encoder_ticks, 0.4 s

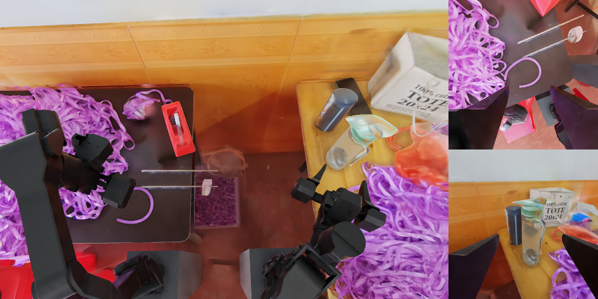R joints -45 18 14 -6 -18 -3, 212 -300 191, 88 -44 -17, -44 -90 -1, 86. L joints 24 77 78 -88 8 46, 207 233 190, 10 -10 -99, -38 -92 6, 56. Camera 42 -37 815, 36 0 -93, -2 -100 -1
1536,2254,2207,1980,1839,2013,86,2323,2926,2934,1047,2137,2576,56

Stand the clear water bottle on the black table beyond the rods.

1536,2254,2207,1980,1839,2013,86,2524,2908,3001,1042,2218,2599,57
